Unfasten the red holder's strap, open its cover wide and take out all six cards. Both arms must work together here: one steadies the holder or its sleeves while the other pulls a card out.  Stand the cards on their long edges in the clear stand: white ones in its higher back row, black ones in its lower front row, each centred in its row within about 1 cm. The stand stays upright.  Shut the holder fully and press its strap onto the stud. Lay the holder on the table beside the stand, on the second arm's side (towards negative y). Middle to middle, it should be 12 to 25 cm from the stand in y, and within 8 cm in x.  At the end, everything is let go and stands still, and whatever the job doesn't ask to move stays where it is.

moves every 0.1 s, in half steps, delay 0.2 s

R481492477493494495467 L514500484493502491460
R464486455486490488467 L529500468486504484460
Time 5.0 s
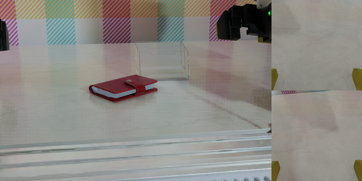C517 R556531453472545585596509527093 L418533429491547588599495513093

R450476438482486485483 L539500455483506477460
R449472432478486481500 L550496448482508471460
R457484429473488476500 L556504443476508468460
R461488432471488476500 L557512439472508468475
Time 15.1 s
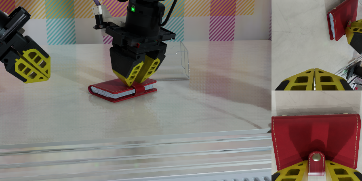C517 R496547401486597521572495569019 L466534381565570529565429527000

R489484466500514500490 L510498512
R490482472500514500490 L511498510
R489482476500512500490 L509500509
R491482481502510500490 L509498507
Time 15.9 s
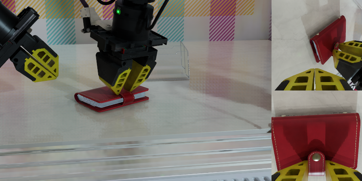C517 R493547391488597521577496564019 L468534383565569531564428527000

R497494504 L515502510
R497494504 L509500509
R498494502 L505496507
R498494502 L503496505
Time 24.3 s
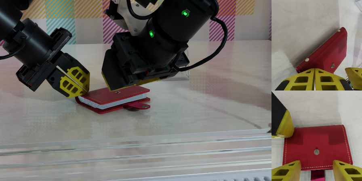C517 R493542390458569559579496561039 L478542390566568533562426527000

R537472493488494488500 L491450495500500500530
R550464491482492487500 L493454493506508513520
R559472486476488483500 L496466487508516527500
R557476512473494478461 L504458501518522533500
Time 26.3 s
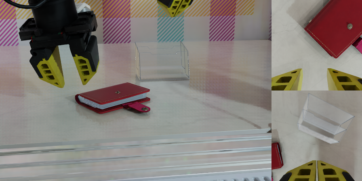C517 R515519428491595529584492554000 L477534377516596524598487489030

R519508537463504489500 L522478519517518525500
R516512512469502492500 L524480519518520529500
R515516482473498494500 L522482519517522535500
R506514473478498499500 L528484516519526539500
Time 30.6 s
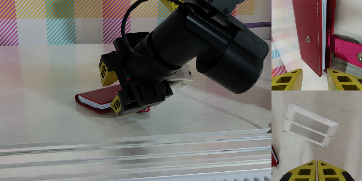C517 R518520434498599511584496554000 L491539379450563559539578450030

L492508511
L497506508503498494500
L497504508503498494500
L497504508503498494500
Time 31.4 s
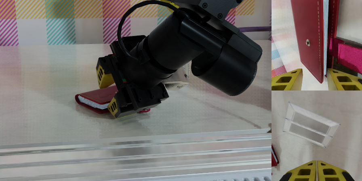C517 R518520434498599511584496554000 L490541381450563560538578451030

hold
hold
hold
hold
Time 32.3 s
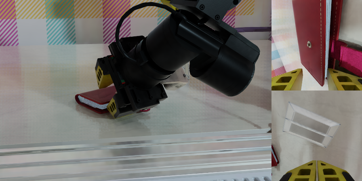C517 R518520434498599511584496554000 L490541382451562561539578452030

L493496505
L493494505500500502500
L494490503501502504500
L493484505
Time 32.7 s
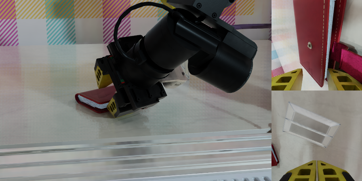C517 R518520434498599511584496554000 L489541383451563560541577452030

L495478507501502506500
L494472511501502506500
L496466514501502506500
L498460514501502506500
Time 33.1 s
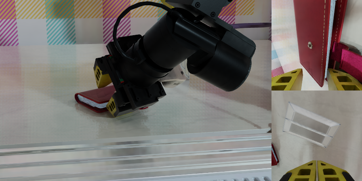C517 R518520434498599511584496554000 L489541383451563560542577452030

L498456516501504506500
L500458512501504506500
L501462508501506506500
L503466505503506506500
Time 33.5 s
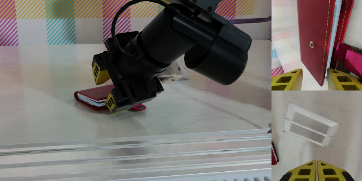C517 R518520434498599511584496554000 L488540385451564559543577453030

L501468504503506508500
L501470504503504508500
L501470504503506508500
L501472504503504506500
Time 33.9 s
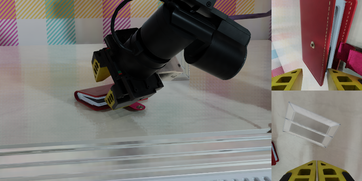C517 R518520434498599511584496554000 L488539385451564559543577452030

L498480502501504506500
L498486500
L498494500
hold
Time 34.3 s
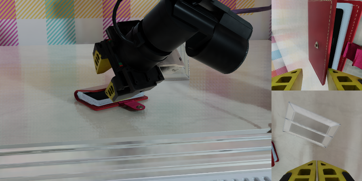C517 R518520434498599511584496554000 L489536386450562560541578453030

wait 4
L502498502504502503500
L499494506509504507500
L500490512513506510500
L500488516513508510500
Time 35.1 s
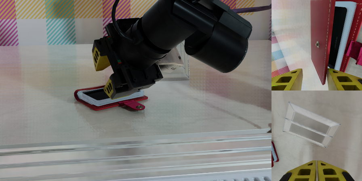C517 R518520434498599511584496554000 L488535386450561561539579453030

L499488522509508507500
L496488526504508503500
L493486533494508497500
L492484541490508488500
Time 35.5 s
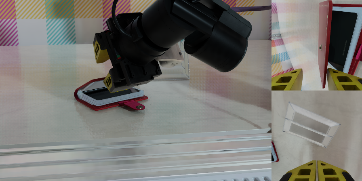C517 R518520434498599511584496554000 L488532388450557566534582455030

L489488547484506484500
L491500547478504481500
L494514546473504478500
L492524543467504477500
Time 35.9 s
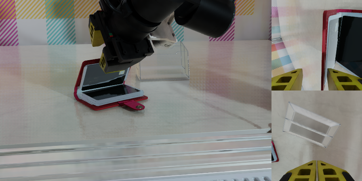C517 R518520434498599511584496554000 L485525396454562564536579450030

L492532539467504475500
L500536532469506473500
L505538525473506476500
L514536514479506479500
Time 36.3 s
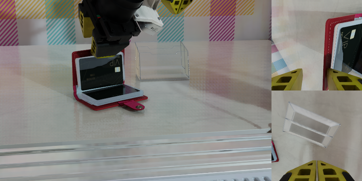C517 R518520434498599511584496554000 L480524404459573554543568441030

L517536510483506479500
L517534508483504477500
L514534512483502477500
L512536514485502478500
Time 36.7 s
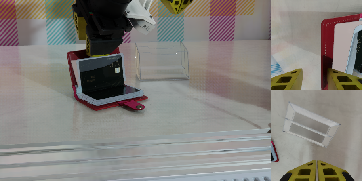C517 R518520434498599511584496554000 L479525406462579549544562435030

L512536512485502478500
L515536510485502478500
L518534504489502480500
L522532501490502482500
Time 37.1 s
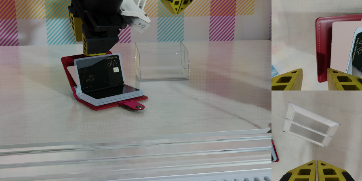C517 R518520434498599511584496554000 L477526409465583544547556432030

L525530497492502483500
L525530497494502483500
L525530497494502483500
L522530499494500483500
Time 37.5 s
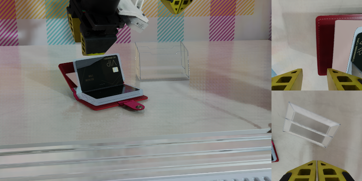C517 R518520434498599511584496554000 L476526410466584543547555431030

L520528499496500485500
L521526497496500487500
L521524497495502489500
L517522496495502491500
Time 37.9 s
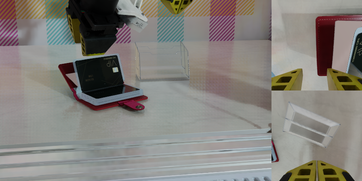C517 R518520434498599511584496554000 L476527410468584543548554431030

L517522496495502491500
L517520494495500493500
L517520492495500493500
L517520492495500493500
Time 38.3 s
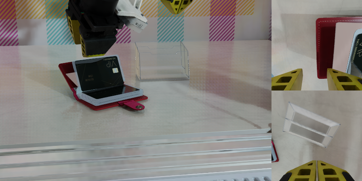C517 R518520434498599511584496554000 L476527410469585543549553431030

L513518494486500486500
L511516493478500481500
L516516486467502473500
L525514479462502468500
L532514470458504468500
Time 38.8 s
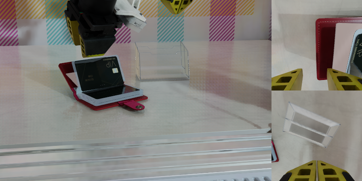C517 R518520434498599511584496554000 L475528411473588539552547429030

L538510463458504468500
L541512455459504472500
L541516449463504475500
L544520446470504482500
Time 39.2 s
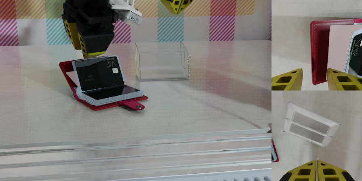C517 R518520434498599511584496554000 L476529411484595527557531424030

L547524440476504486500
L549530436481504491500
L552538429484502496500
L548544430490500499500
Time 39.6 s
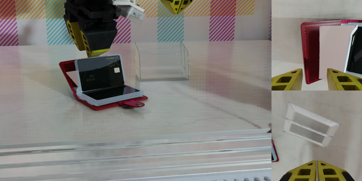C517 R518520434498599511584496554000 L479528408489597522557524422030

L530540448499496508500
L515530476509490509500
L510522489514490512500
L503520496518490515500
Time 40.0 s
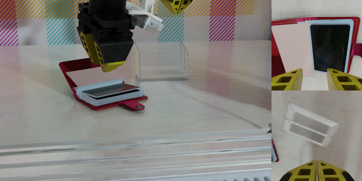C517 R518520434498599511584496554000 L486532398492598516554518418030

L498518498520492519500
L498518500522492519500
L496516499521492521500
L493514505518492517500
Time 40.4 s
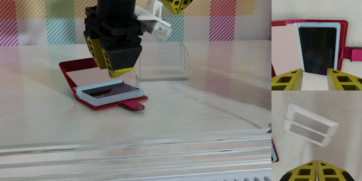C517 R518520434498599511584496554000 L489534394490597521555523419030

L490512511514492514500
L486510514512492514500
L488510512512494512500
L488510512510494512500
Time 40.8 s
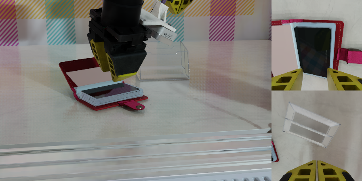C517 R518520434498599511584496554000 L490534393488596524555527421030

L488510510510496512500
L491508509509496511500
L495504507507498507500
L497500506
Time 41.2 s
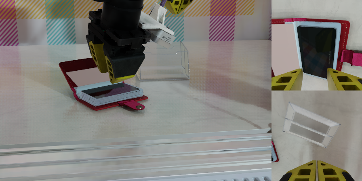C517 R518520434498599511584496554000 L489536394483595527555532423030

L499496504
hold
hold
hold
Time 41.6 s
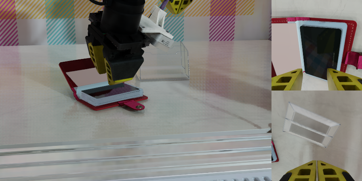C517 R518520434498599511584496554000 L488536394481594529555534424030

hold
R473508494 L500500500500500500500
R445518486500496500500 L498502500502498502500
R422528481498494498500 L496502501506498503500
R434528479 L496502501503498505500
R432528480498498498500 L494506501
R434526483498500498500 L494510499
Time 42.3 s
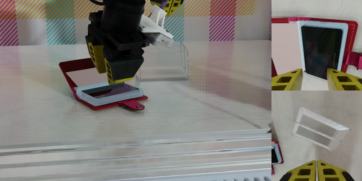C517 R510522432498600510582496558000 L488536395481593530555536425030

R418528482 L496512499
R436526481498500498500 L496512499
R446530464 L496514499
R452530455499502496500 L494516499
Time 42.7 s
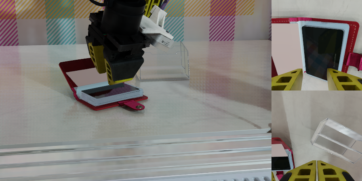C517 R498525430497599509580497560000 L488536395480593531555536425030

R463524462 L494514497
R454534453 L494516497
R450538451499502496500 L494516499
R463534462 L494516499
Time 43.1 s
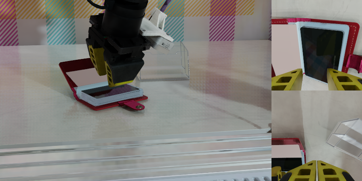C517 R493527424497600508579497561000 L488537395480593531555536425030

R461534460 L494516497
R463530464501504496500 L494514497
R463532464 L494514497
R470528472 L494512497
